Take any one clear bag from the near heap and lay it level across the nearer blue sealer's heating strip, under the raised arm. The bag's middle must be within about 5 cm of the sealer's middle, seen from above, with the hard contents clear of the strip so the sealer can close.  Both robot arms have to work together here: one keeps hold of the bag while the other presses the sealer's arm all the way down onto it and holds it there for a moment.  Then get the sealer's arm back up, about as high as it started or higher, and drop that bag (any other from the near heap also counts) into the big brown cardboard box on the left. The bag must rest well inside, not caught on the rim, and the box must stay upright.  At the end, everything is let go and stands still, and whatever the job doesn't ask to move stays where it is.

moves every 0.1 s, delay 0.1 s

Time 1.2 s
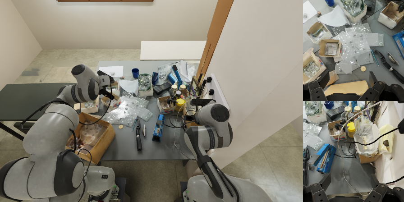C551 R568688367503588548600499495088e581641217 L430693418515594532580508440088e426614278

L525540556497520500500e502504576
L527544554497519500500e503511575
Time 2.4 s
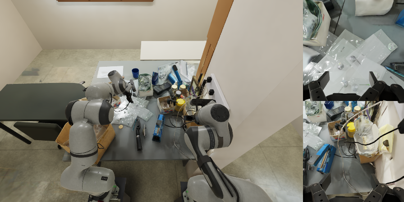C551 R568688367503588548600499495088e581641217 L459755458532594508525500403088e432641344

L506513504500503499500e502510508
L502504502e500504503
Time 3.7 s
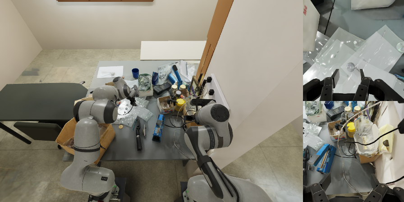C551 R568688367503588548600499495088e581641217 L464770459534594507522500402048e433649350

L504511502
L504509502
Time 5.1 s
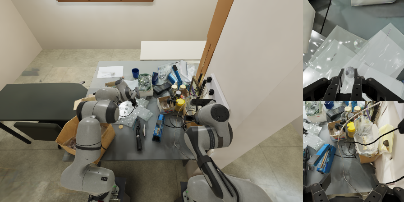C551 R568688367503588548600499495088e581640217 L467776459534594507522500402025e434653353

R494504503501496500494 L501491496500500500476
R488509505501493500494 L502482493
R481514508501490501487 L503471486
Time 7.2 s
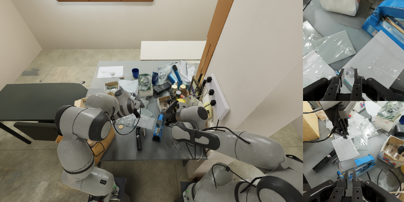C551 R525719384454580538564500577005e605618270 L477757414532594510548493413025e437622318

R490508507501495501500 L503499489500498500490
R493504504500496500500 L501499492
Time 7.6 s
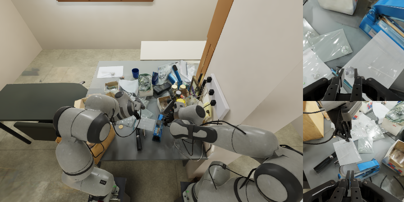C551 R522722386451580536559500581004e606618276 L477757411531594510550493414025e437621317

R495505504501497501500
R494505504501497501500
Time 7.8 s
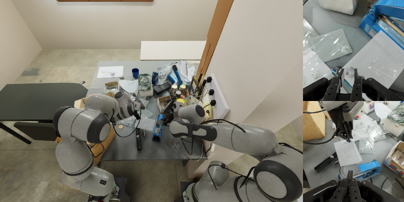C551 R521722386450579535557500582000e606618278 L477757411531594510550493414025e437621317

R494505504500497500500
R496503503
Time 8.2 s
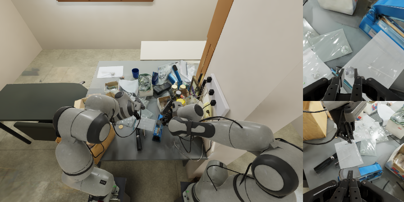C551 R519724387449579534555500584000e606618281 L477757411531594510550493414025e437621316

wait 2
R499502501 L509500498501499500490
R498504501 L518500495501498501490
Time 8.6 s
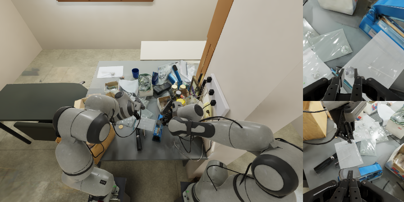C551 R519724387449579533555500584000e606618282 L478757411531594511550493414025e437621316

R496506503500499500500 L527500493
R495506504 L528500493501499501490
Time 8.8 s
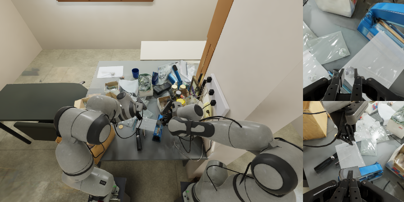C551 R519725387448579533554500584000e605618283 L484757409531594512551494414025e438621316

R495507505 L526501495
R495507504 L524502495
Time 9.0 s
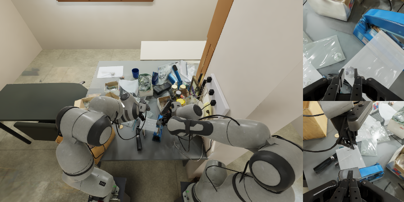C551 R518726388448579533554500584000e605618285 L489757408531594513552494415025e440621315

R496506503 L517502497
R497504503 L513503499
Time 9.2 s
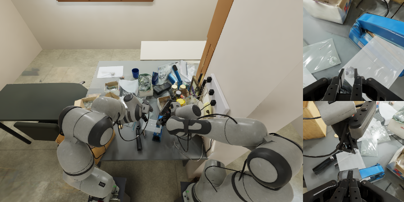C551 R517728389448579533554500584000e604618287 L494757406531594513552495415025e441621316

R498503503 L511505499
R498503503 L512506498
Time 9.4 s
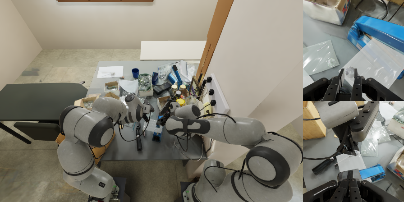C551 R516728389448579533554500584000e603618288 L496758406531594512552494415025e442622316

R497503502 L510505499
R498502502 L506503500
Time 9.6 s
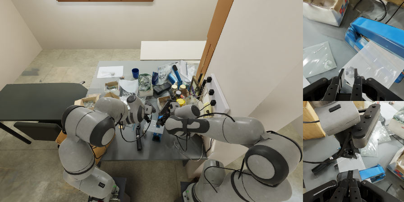C551 R516729389448579533554500584000e603618289 L498759405531594513552495415025e443622317

R499502502 L506504501
R499502502 L506506501
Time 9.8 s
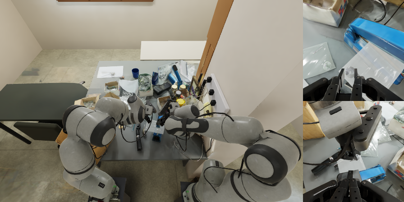C551 R516729390448579533554500584000e603618290 L499759405531594513552495415025e443623317

R498503502 L506507500
R498502502 L505506500
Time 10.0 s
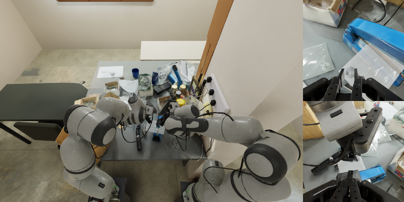C551 R515729390448579533554500584000e603618290 L500761405530594512552495415025e444623318

R499501502 L503503501
L501502501
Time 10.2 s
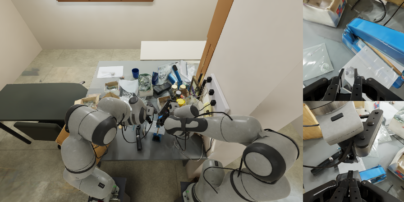C551 R515730390448579533554500584000e602618291 L500761405530594513552495415025e444623318

hold
hold
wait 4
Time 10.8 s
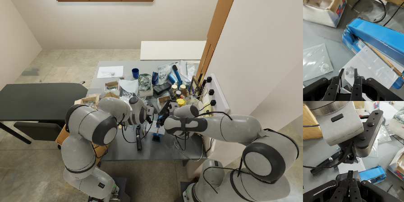C551 R515730390448579533554500584000e602618291 L501761405530594513552495415025e444624319

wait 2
R499504497501499501500
R498508494
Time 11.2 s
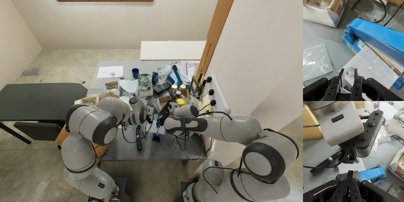C551 R515730390448579533554500584000e602618292 L501761405530594513552495415025e444624319

R497514489
R497517487
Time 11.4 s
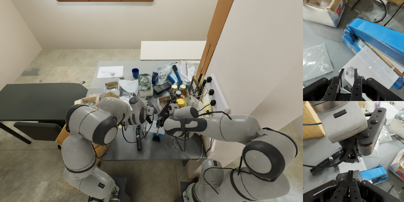C551 R515733388448579533553500585000e603619293 L501761405530594513552495415025e444624319

R497519488
R497519489
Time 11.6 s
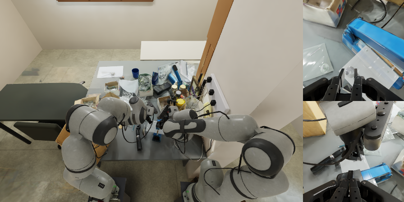C551 R514737386448579533553499585000e603620296 L501761405530594513552495415025e444624319

R497517491
R498516492
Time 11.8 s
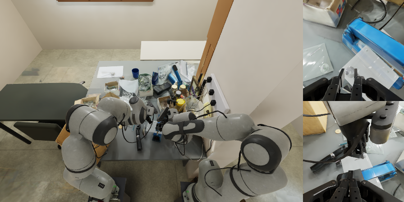C551 R514741384448578534553499585000e604621300 L501761405530594513552495415025e444624319

R499509495
R499507496
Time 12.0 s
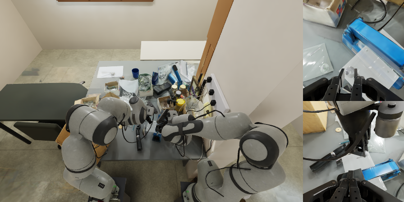C551 R513743383448578534554499584000e604622302 L501761405530594513552495415025e444624319

R499508497
R499507497
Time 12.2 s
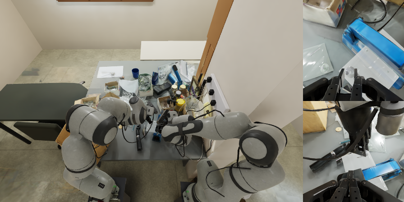C551 R513744383448578533553500585000e604622304 L501761405530594513552495415025e444624319

R499505497
R499504497
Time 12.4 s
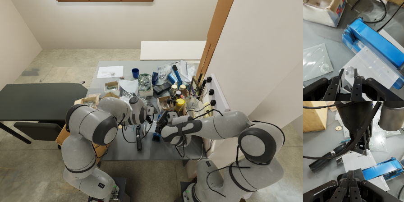C551 R513745383448578534554499584000e605623305 L501761405530594513552495415025e444624319

R499505497
R499505497
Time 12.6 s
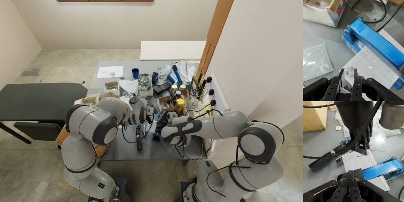C551 R513746382448578534554499584000e605623306 L501762405530594513552495415025e444624319

R499504497
R499503497
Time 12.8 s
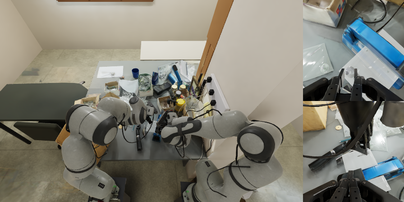C551 R513747382448578534554499584000e605624307 L501762405530594513552495415025e444624319

R500502498
R500503498
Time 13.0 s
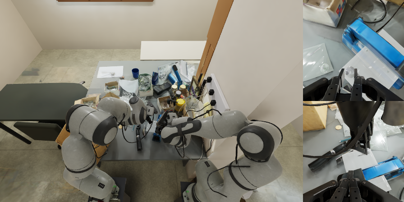C551 R513747382448578534554499584000e605624308 L501762405530594513552495415025e444624319

R499503497
R499503498
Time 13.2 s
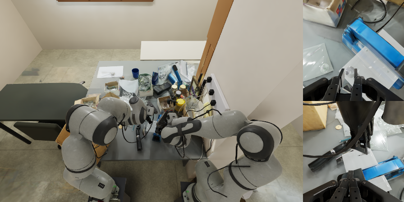C551 R513748382448578534554499584000e605624308 L501762405530594513552495415025e444624319

R499503498
R499503498
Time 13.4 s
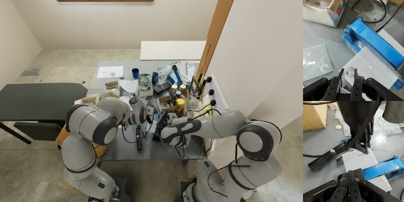C551 R513748382448578534554499584000e605625309 L501762405530594513552495415025e444624319

R499502498
R500502497
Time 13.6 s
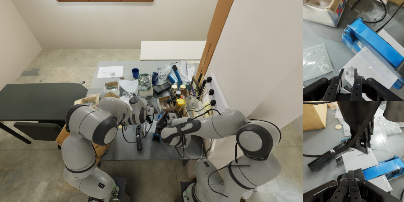C551 R513748382448578534554499584000e605625309 L501762405530594513552495415025e444624319

R500503497
R500504497
R500504497
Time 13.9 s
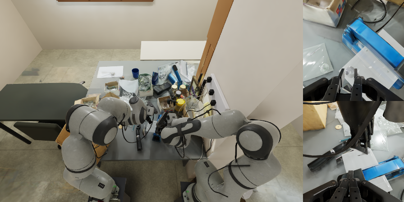C551 R513748382448578534554499584000e605625310 L501762405530594512552495415025e444624319

R501504496
R501504496
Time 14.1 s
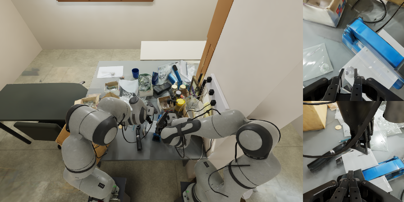C551 R513748382447578534554499584000e605625310 L501762405530594512552495415025e444624319

R501504496
R501504496
R501504496
R501504496
R501504496
R501504496
R501504496
R501504496
R501504496
R502492499498500499500
R503480502
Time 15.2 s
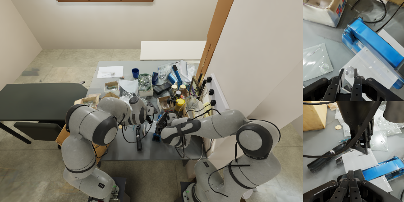C551 R513748382447578534554499584000e605624307 L501762405530594513552495415025e444624319

R505470508497500499500
R505469511
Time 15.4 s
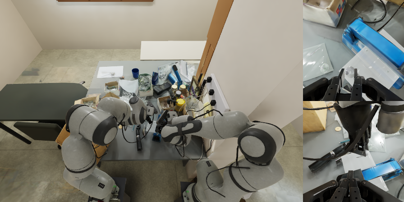C551 R513741384448579533554500584000e603621301 L501761405530594513552495415025e444624319

R505472510
R508472506499500500523 L492497502
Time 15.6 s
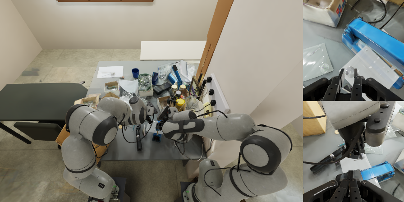C551 R515735387448579533554501584000e603619295 L501761405530594513552495415025e444624319

R512471503499500499523 L484495504
R513472503499500499519 L482494504
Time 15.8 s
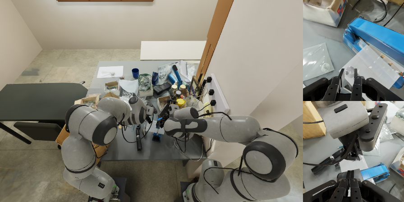C551 R517729389449579533554501584013e603618289 L497760406530595513552495415025e443623318

R515473496499499500540 L481497504
R518474489500500500540 L479499504
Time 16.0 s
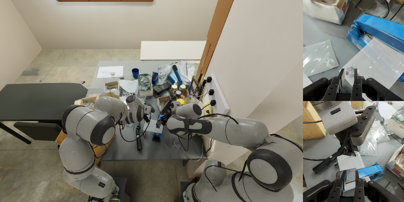C551 R519724389448580532554501584024e606618282 L494759407530595513552495415025e442622318

R518477488500500500540 L478499504
R515481489500500500540 L475497505
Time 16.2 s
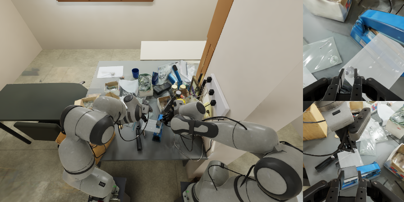C551 R523718386448579532554501584043e609619276 L488760408530595513552495415025e440622317

R512484492500500500540 L472497506
R507489495500500499535 L466492504
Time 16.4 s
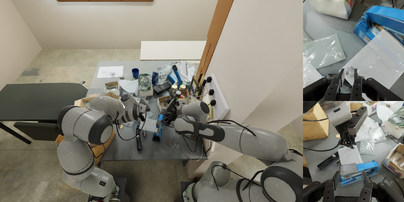C551 R525715385448579533554501584063e611620271 L483759409530595513552495415025e438621317

R504496496499500499525 L468486501
R500502499499500499515 L485488499
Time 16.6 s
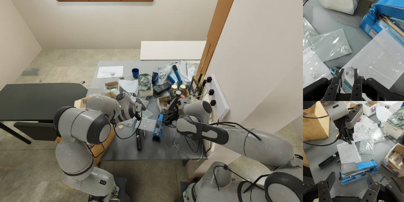C551 R526714384448579532554501584082e612621269 L476756410530595513552495415025e436620314

R500501500500500500506 L486486496500501501490
L483481495500502502490
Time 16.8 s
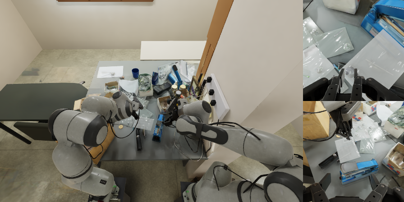C551 R526715384448580532554501584088e611621269 L473754410530595513551495414025e435619311

L475471492
L484481494
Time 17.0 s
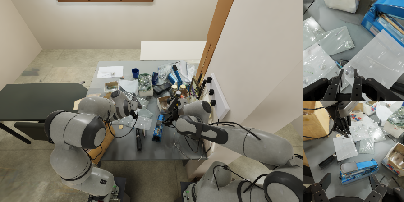C551 R526715385448579532554501584088e611621269 L468747408529595512551496414025e433617307

L487485494499502501490
L485482494
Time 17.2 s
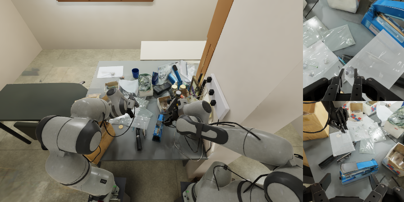C551 R526714384448579532554501584088e612621269 L466745407529595512550495413025e431616303

L477470493500502501490
L484479494
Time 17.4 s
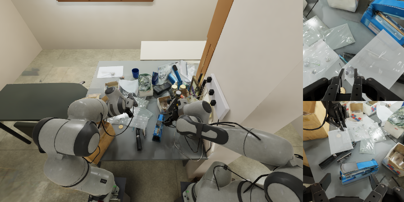C551 R526714384448579532554501584088e612621269 L461738406528595511549496413025e430615298

L487484494
L484481494499501501490
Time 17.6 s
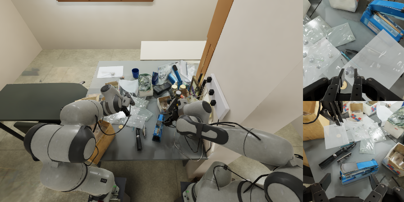C551 R526714384448579532554501584088e612621269 L459736405528595511549496413025e429614294

L477470492499502501490
L485478494
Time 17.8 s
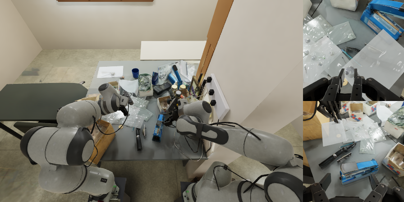C551 R526714384448579532554501584088e612621269 L454729403527596510548496412025e427614290

L486485495500502501490
L482484494
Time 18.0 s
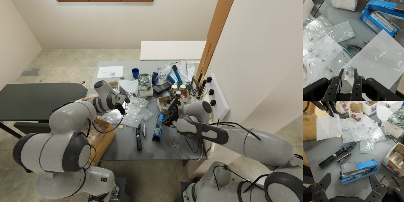C551 R526714384448579532554501584088e612621269 L452727402527596510547496412025e427614286

L476476492500502501490
L474478490500503501490
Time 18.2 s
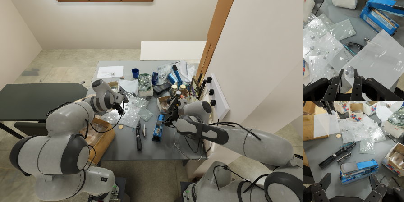C551 R526714384448579532554501584088e612621269 L446721400526596510546497411025e426614283

L474486491500503501490
Re495498498 L470490491500503501490
